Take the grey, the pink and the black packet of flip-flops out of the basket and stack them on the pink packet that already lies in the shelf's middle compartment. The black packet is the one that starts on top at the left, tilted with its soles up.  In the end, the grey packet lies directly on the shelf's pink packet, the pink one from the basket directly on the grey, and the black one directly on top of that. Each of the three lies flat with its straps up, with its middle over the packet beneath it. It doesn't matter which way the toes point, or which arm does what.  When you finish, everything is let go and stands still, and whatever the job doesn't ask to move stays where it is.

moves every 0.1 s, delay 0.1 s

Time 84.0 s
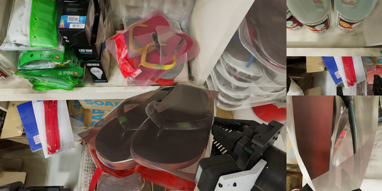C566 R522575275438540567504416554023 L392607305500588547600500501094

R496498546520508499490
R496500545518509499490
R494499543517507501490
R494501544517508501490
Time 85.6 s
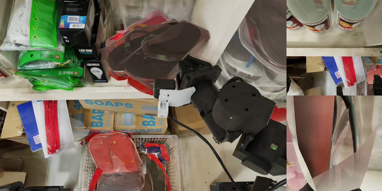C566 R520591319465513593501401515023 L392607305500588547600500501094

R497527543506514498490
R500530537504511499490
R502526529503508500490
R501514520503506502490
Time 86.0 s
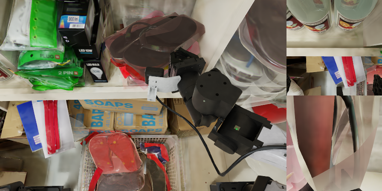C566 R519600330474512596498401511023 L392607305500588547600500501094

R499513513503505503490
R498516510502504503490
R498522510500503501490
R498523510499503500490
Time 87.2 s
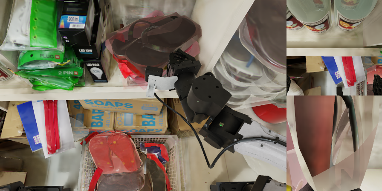C566 R519605333475506597502400506022 L392607305500588547600500501094

R499520506497503498490
R499520506497503498490
R499520506497503498490
R500519505497503497490
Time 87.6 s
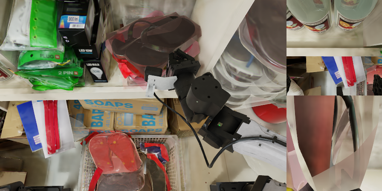C566 R519605333475505597503400506022 L392607305500588547600500501094

R501517503496502497490
R502515502496502497490
R502515501496502497490
R502514501496502496490
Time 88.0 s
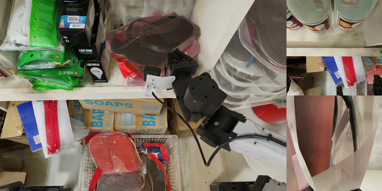C566 R518606334476505597504400506022 L392607305500588547600500501094

R502513501497501496490
R501510500497501497490
R501509500497501497490
R501508500498500497490
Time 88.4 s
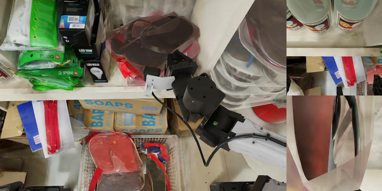C566 R519608334477506597503400507022 L392607305500588547600500501094

R501507500498500497490
R500506500
R500505500
R499504500
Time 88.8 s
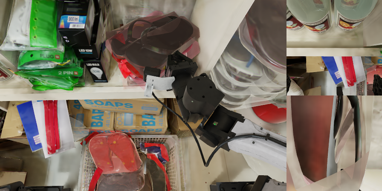C566 R519609334477507597502400508021 L392607305500588547600500501094

R499503500
R499502500
hold
hold
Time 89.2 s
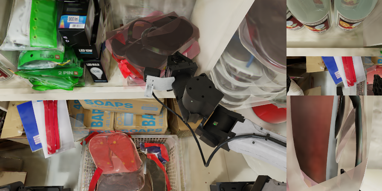C566 R519609334478508597501400508021 L392607305500588547600500501094

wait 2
R499501500500499500516
R499501500500500500516
R499500500500500500514
R499498499
R499498499
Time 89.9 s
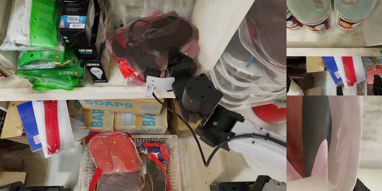C566 R520610334478509597501400509035 L392607305500588547600500501094

R499498499
R499499499493500499500
R499501499486500497500
R499502499480500496500
R500504498477499496500
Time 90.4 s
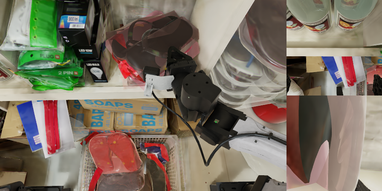C566 R519610335480519596497402518035 L392607305500588547600500501094

R502504488480499498500
R504503478483499499500
R507500465489499500500
R511497455492499500500
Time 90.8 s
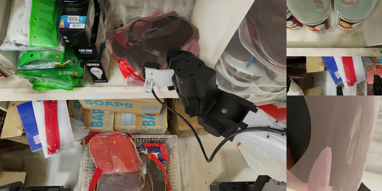C566 R520611334481533592495406533035 L392607305500588547600500501094

R513493445495497500510
R515491444497497501510
R517482454500499503506
R521467461504500508525
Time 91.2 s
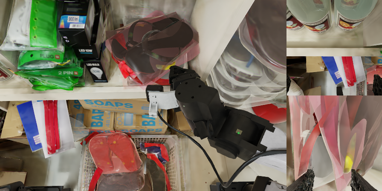C566 R522616316478545587484411542045 L392607305500588547600500501094

R522461464506499510524
R522462465506498510513
R517466475505499509500
R514469479505500509525
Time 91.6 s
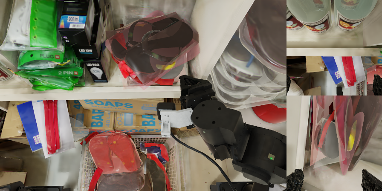C566 R527611306473544586484410541069 L392607305500588547600500501094

R513473482505500508525
R512472481505500509513
R513471484505500510500
R512471487505501510500
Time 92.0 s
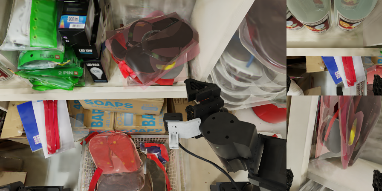C566 R530610300471545585481411541093 L392607305500588547600500501094

R510473489505501510500
R509474490505501510500
R508473490505501510500
R509473490505502511500
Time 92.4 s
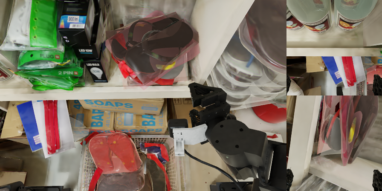C566 R531609297470545584480411541093 L392607305500588547600500501094

R508473491505502511500
R508473495505502511500
R507474497505503511500
R506474499505503512500
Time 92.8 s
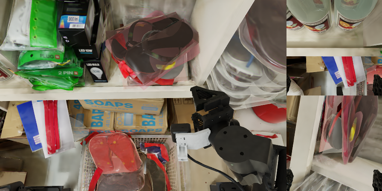C566 R532609295469546584479411541093 L392607305500588547600500501094

R505474499505503512500
R504473499505502512500
R504473499505502512500
R503475499505502511500
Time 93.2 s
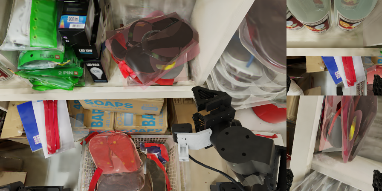C566 R533607295469544584481410540093 L392607305500588547600500501094

R500481500504502509500
R497486501503501506500
R497491502502500504500
R497493502501500503500
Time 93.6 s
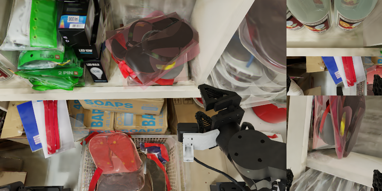C566 R534604295468540586487408538093 L392607305500588547600500501094

R498495501
R499496501
R499497500
R499498500
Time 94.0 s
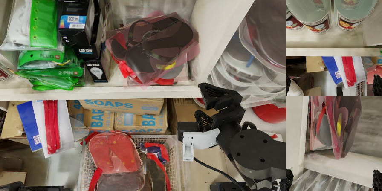C566 R533602295467538586489408537093 L392607305500588547600500501094

hold
R500502500
R500503500
R500503500
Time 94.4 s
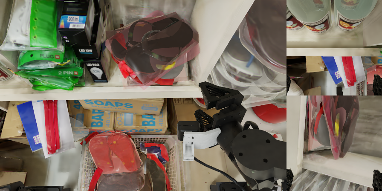C566 R533602295467538586490408537093 L392607305500588547600500501094

R500503500
R500503500
R499503500
R499503500
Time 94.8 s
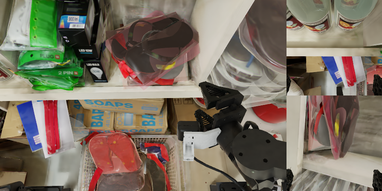C566 R533602295467538586490408537093 L392607305500588547600500501094

R499502500
R499502500
R499502499
R499502499
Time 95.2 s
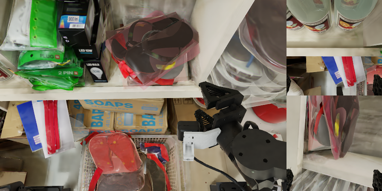C566 R533602295467538586490408537093 L392607305500588547600500501094

R500502500
hold
hold
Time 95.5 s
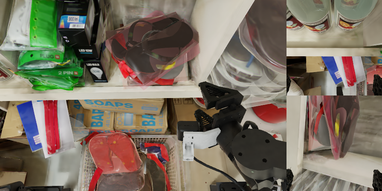C566 R533602295467538586489408537093 L392607305500588547600500501094

hold
R499502499
R499502499
done
